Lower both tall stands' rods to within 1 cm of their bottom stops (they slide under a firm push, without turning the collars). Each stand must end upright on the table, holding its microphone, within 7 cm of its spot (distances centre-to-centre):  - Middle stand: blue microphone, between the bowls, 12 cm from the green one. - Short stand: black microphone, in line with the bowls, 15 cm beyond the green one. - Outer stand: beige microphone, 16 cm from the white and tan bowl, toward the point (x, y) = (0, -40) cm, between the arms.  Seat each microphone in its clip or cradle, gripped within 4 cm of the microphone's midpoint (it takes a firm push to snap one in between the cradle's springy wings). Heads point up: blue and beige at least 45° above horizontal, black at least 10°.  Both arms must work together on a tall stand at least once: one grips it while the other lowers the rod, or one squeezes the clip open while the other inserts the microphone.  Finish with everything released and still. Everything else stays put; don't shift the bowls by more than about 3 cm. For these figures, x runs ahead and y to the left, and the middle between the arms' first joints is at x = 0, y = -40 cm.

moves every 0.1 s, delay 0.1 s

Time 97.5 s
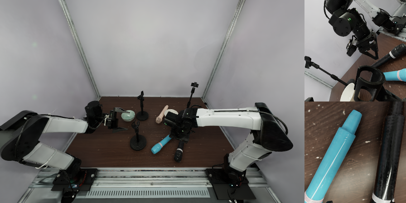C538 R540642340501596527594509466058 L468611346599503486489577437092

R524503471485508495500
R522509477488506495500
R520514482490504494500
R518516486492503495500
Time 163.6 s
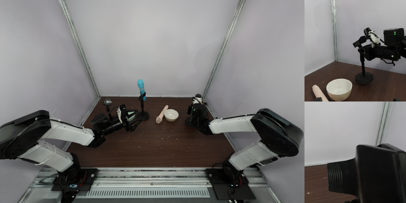C538 R579615392530508595595491471024 L484603353590483541541500409074

R471473473508471507490
R469473474508471507490
R468474475507471507490
R466473475507471507490
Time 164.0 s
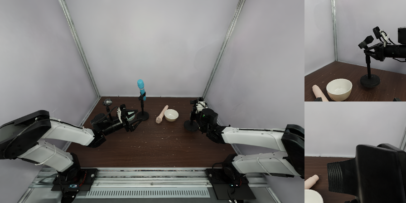C538 R573614382502510599600493498024 L484603353590483541541500409074

R465473476508471507490
R462473476508470508490
R461473476508470508490
R459472476508470509490
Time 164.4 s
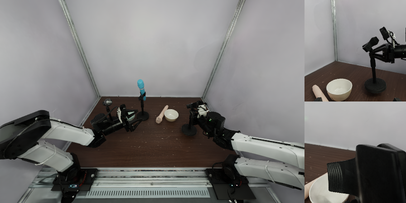C538 R565615374475514596597495526024 L484603353590483541541500409074

R457469476509470509490
R455468477510470510490
R454467477510470510490
R453467478511470511490
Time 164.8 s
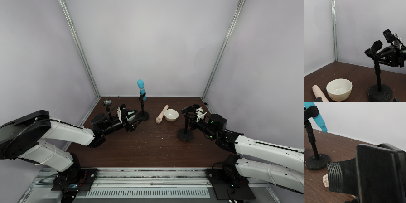C538 R555618366450517585586498551024 L484603353590483541541500409074

R451466479511470512490
R448466481511470512490
R445462481513469514490
R457460486512477514490
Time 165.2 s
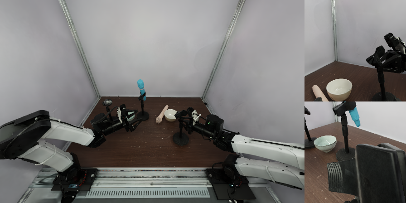C538 R544621360429519568570502572024 L484603353590483541541500409074

R456463487511477513490
R455466488509477512490
R457467491509479512490
R460471492509481512490
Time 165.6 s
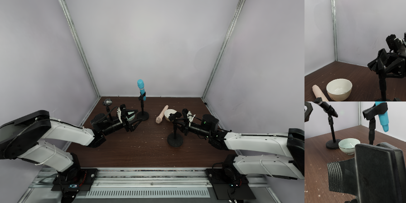C538 R533621357416515553554503584023 L484603353590483541541500409074

R468479492508484511490
R472482494507487510490
R478487497506491509490
R485491498505494507490
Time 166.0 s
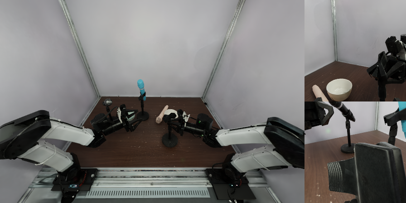C538 R526621355410510541542503591023 L484603353590483541541500409074

R489494499504496506490
R492495500503497505490
R494498500502498505490
R495501500501499504490
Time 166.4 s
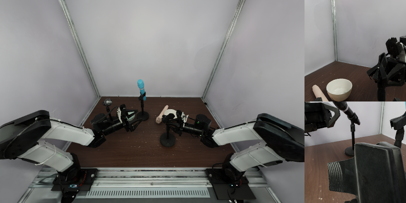C538 R524621355408507538538502592023 L484603353590483541541500409074

R496504500501499504490
R497506499500500503490
R498505499
R498505499
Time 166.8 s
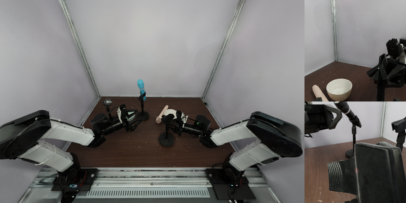C538 R523622354407504537537500593023 L484603353590483541541500409074

R498505500
R498505500
R498505500
R498505500
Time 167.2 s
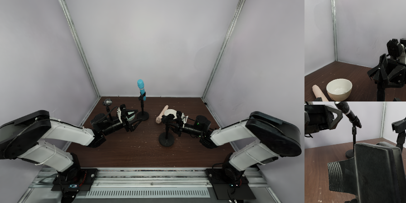C538 R523622354407503537537500593023 L484603353590483541541500409074

R498505500
R499504499
R500504500
R500504500
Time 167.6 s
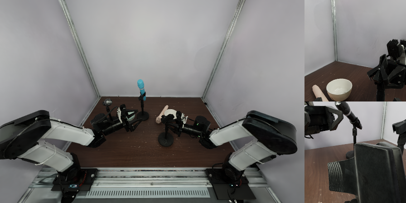C538 R522622354407502537537500593023 L484603353590483541541500409074

R500504499
R500504499
R500504499
R500504499
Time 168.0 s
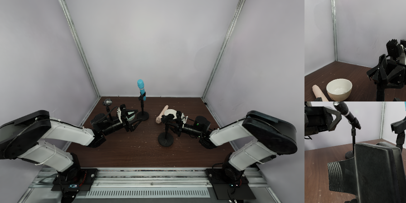C538 R523622355408502538538501592023 L484603353590483541541500409074

R500504499
R500504499
R500504499
R500504499499499499535 L507501500500504499500
R500504499499499499535 L514501501500508499500
R500503499500499499533 L526502502500514499500
R500493502504500501500 L533497501501519497500
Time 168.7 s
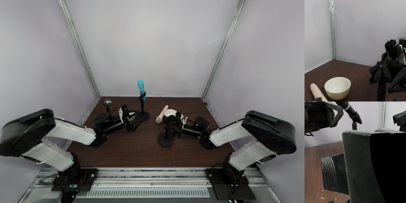C538 R523626354407507537537505593057 L487606353591485538538499408074

R499485503506501503500 L536495501502523496500
R499485503506501503500 L536496500502524496500
R499485503506501503500 L524495497502519496500
R499485503506501503500 L511493494501512497500
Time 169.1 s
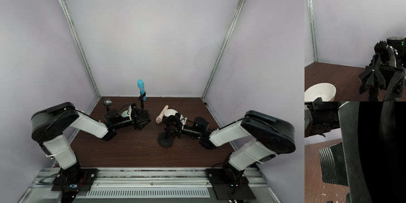C538 R523627353407508537537506593058 L499607355597484520520499402074

R511485498506500503500 L500492493501506497500
R523486493505500503500 L497491496501503497500
R537490489504499501500 L497491499501502497500
R546502487502499498500 L497492500
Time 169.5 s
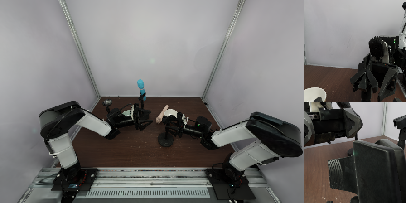C538 R526622352407503537537502593058 L501607354598483513513498401074

R536511490500498495500 L497493501
R533523495499495489500 L498495501
R533531501499493484500 L499496500
R533534503498493483500 L500497500
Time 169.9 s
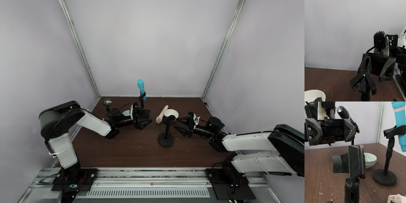C538 R538618352407500537537494593058 L500606354598482512512498401074

R524531509499490480500 L500498501
R512526514500486478500
R502521527502485476500
R499521534503486475500
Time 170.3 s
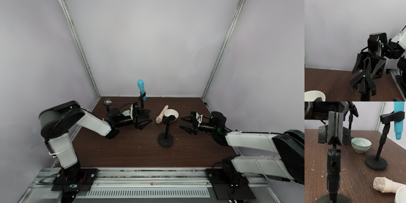C538 R545622358407514534531483593058 L500606354598481512512499401074

R495526532501486473500
R495527530500486473500
R496525529501486472500
R497526527500487472500
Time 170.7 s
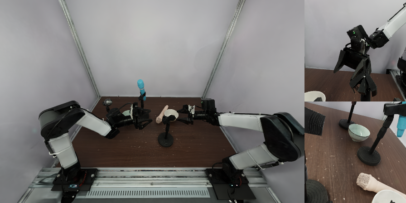C538 R542622372409532525515468594058 L500605354598481512512499401074

R497528522500488471500
R496529518500488471500
R494529512500487471500
R494528510500487471500
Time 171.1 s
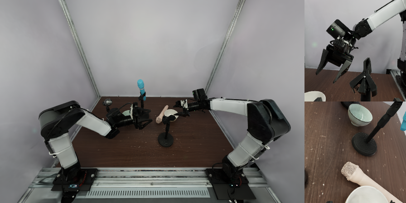C538 R539624385417553519493457590058 L500605354598481512512499401074

R495527509500487471500
R496525508500488471500
R497525507500488471500
R498524506500488470500
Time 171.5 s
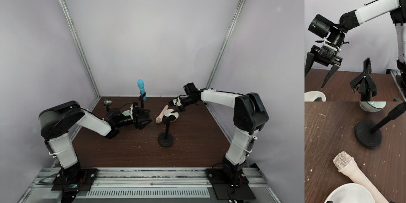C538 R534626392428568516475453585058 L500605354598481512512499401074

R499524505500488470500
R500524505500488470500
R501524504500488470500
R503524503500488469500
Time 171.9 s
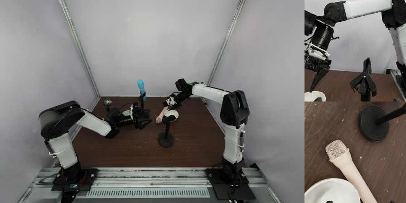C538 R529628398444581516454454576058 L500605354598481512512499401074

R502524501500488469500
R502525499501488469500
R501527493500488469500
R500528489501488469500
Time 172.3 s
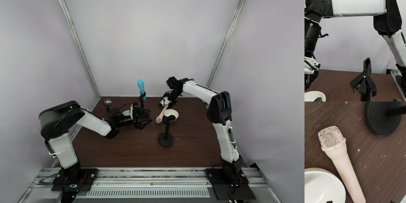C538 R524630403462591518436460565058 L500605354598481512512499401074

R498530480500488468500
R497532473500488468500
R498532467499490470500
R501529466498492473500
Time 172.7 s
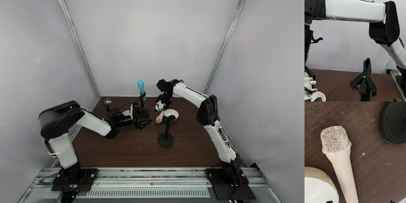C538 R516637399483596521418474552058 L500605354598481512512499401074

R505525470498494476500
R508520478498496480500
R512520486498499484500
R515522491497500488500
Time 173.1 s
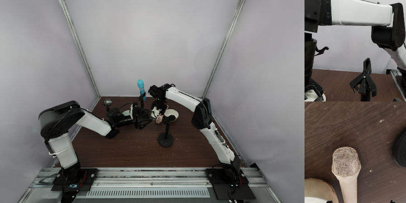C538 R513640393494597522412484545058 L500605354598481512512499401074

R516522494496501490500
R516525494496501491500
R513521495496501492500
R512522496497500492500
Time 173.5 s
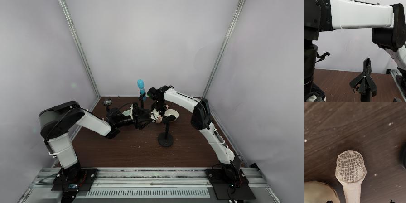C538 R513644392498598522412488545058 L500605354598481512512499401074

R511518496497500493500
R511520496497500493500
R512518494496500493500
R512516494496500493500
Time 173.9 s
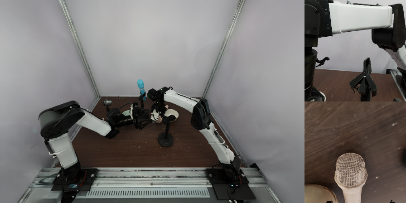C538 R513646393499597523411488545058 L500605354598481512512499401074

R512514494496500493500
R512514493496501493500
R512513493496501493500
R512514493496501493500
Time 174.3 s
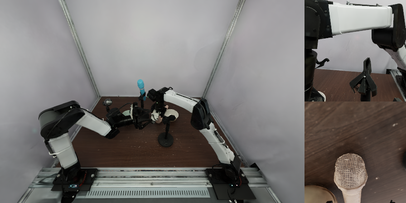C538 R513646393499597523411488545058 L500605354598481512512499401074

R511513493496501494500
R510512493496501494500
R508509494496500496500
R505505496498500497500
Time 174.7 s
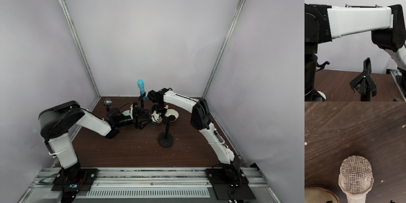C538 R515649392502598522411492545058 L500605354598481512512499401074

R503500498
R501498499
R500498500
R499498500
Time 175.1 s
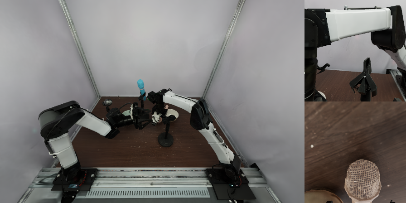C538 R516650391505598520411496545058 L500605354598481512512499401074

R499497500
R499497501
R499497500
R499497500
R499497501
R499497501
R499497501
R499497501
R499503508501500503506
R499510516502500505506
R500517516502500505500
R498519516502500505500
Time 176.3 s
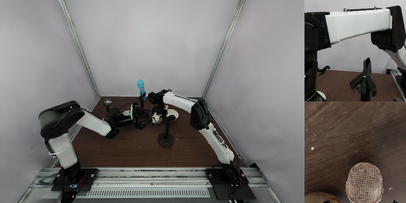C538 R516652391505598520411496545063 L500605354598481512512499401074

R498518516502500505500
R497516516502500505500
R496518511501499503500
R496520507501498501500
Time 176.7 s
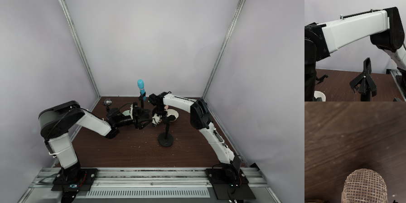C538 R517657394504598521411494545063 L500605354598481512512499401074

R496517505500498501460
R497516504499499501460
R498514504499499501460
R498514504499499501460
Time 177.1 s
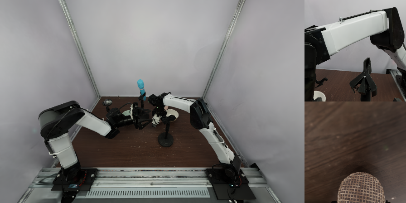C538 R516658395503597522411493544049 L500605354598481512512499401074

R498514503499499501460
R498514503499499501460
R497502503499498500490
R497490503499497500490
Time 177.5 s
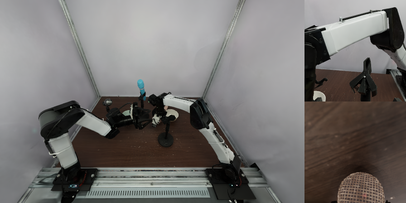C538 R516658395503597523410492544049 L500605354598481512512499401074

R498476504499497500490
R500463502499496500490
R510452504499504504490
R520445506499511507490
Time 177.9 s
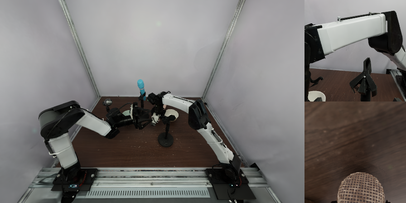C538 R513655397500597523409491541049 L500605354598481512512499401074

R522458504498511506490
R524449504500516509490
R520436504502519513490
R512436501504516513490
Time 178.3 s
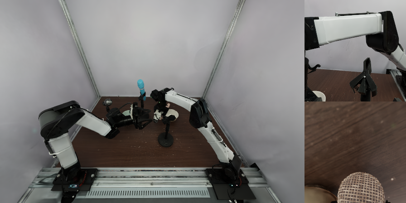C538 R519652399500598518413491549049 L500605354598481512512499401074

R514430499504519515490
R518430497504522515490
R521431494502525516490 L507506496501507501500
R522430491502526517490 L513511493501514501500
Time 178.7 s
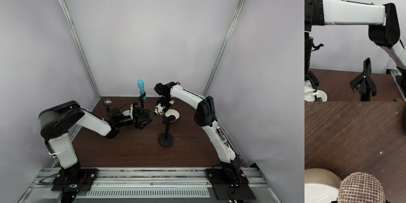C538 R522639400492597522424480562049 L500605354598481511511499401074

R520430487501527518490 L523522496501520502500
R519432483501527519490 L530537499499524504500
R516434479500527519490 L535541498496522506500
R515436476500527520490 L537536494496520506500
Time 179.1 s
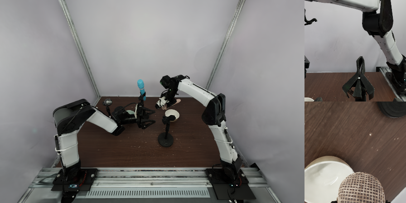C538 R527624398484595525443470577049 L507609354598482495495501400074

R512436474501527521490 L537521491497512504500
R511438470500526521490 L538513492498505503500
R508438469501526522490 L535511490497503503500
R505438467501525524490 L530510493497501502500
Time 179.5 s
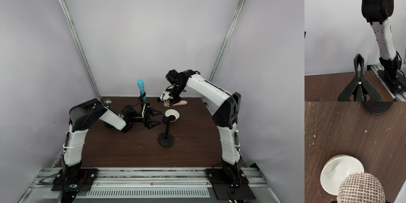C538 R531612391477593529467465588049 L517611354597483483483502402074

R502452475501519519490 L520514500497499503500
R499455472501518520490 L513518503496498504500
R495456469501518521490 L509520502496498504500
R495464472500515517490 L508520501497499504500
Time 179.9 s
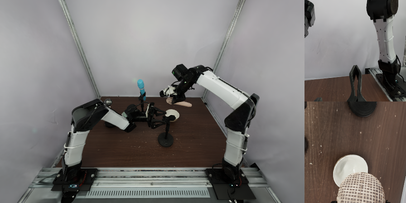C538 R533602384470590533490463592049 L521609353597482481481502402074

R496457468501516520490 L508519501497499503500
R496454466501517522490 L507519500497499503500
R498462471501515519490 L506517500497499503500
R497460466500515521490 L504510498498499502460
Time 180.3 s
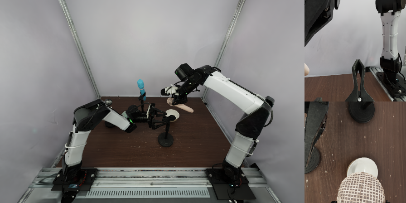C538 R533596375465587535506465594049 L523612353597483482482500402074

R497460465500515523490 L501503499500499501460
R498468470499513520490 L500500500501500500460
R498468470499513521490 L499498500501500499461
R498468474499512520490 L498497500501500499467
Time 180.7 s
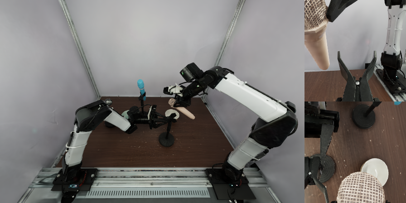C538 R533591365458583537522470593049 L524615353597486483483497402030

R498473475499512519490 L498496499501500498473
R497473477499510518490 L498496499501500498473
R495475482500509517490 L497496500501500498473
R494478487501508515490 L496496500
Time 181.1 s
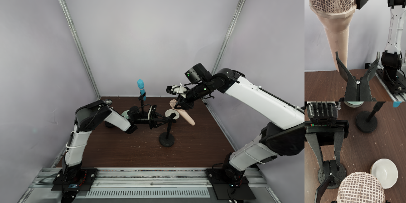C538 R533588358453580538533476591049 L524615353598486483483497402027

R493481489501507514490 L495496500
R493482491501506512490 L495496500
R494481491502506512490 L495496500
R495479494503505511490 L496496499
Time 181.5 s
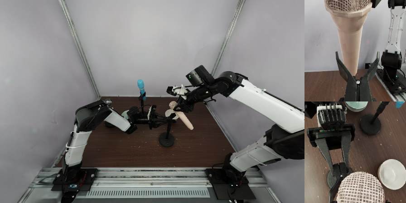C538 R532589354449578537538482591049 L524615353597485483483498402027

R497479496503504510490 L494496499
R499478499504504509490 L492496500
R499479501504503508490 L493496500
R500479500505503508490 L494496500
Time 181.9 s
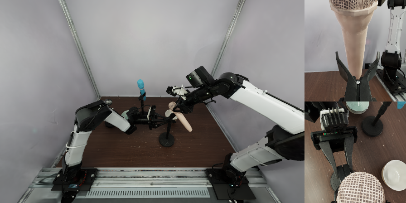C538 R531589353448577537540484590049 L523615352597485483483498402027

R500480500505502507490 L494496501
R500481500504502507490 L494496501
R500487500503501504490 L494496501
R499494501 L495496501
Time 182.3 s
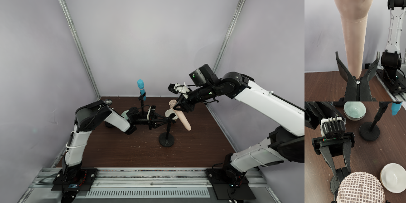C538 R531585352444573540543484589049 L523615352597485483483498402027

R498498501 L495496501
R498499501 L497495500
R498499501 L498496500
R499499501 L499496499
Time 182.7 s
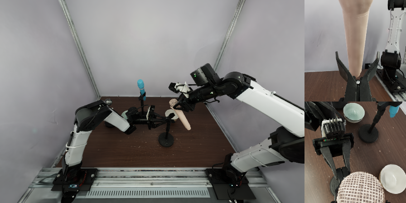C538 R531584352444572541543483589049 L522615353597484483482498402027

R499499501 L499496499
L499496499
L499496500
L500496500
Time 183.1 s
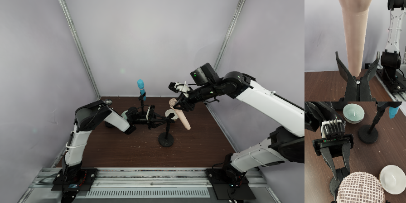C538 R531583353444572541543483588049 L522615353597484483482498402027

L500496500
L501496499
L501496499
L501496499
L500496499
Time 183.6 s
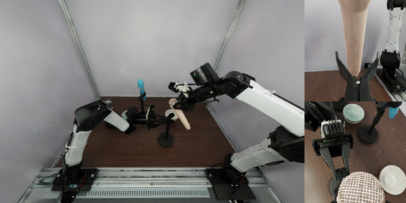C538 R531583353444572541543483588049 L521615353597485483482498402027

L500496500
L500496500
L500497500
L500497500
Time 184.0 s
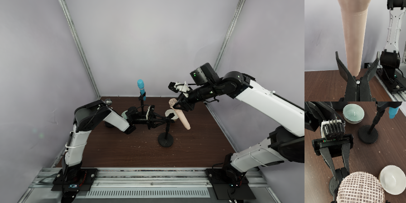C538 R531583353444572541543483589049 L521615353597485483482497402027

R491503501500501502490 L500497500
R483506502500502504490 L500497500
R483506502500502504490 L500497500
R481510504500502503490 L500497500
R483514506 L500497500
R486516506 L500497500
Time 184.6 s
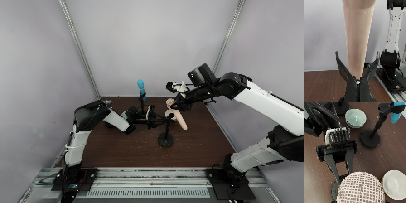C538 R527583352442570542543483589049 L521615353597485483482497402027

R486516505 L500497500
R488514505 L500497500
R488512505 L500497500
R489513505 L500497500
